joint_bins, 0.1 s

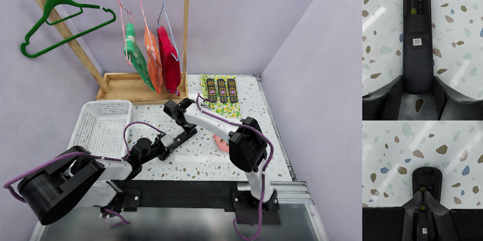R joints 47 130 108 -70 33 98, 336 -26 53, 35 -39 -85, -77 -64 -2, 4. L joints -35 91 11 52 15 8, 238 86 19, 54 -71 -45, -79 -61 1, 46. Camera 29 26 703, 47 0 -88, 1 -100 0

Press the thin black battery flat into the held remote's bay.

128 128 128 128 129 128 10 128 128 128 128 128 128 1
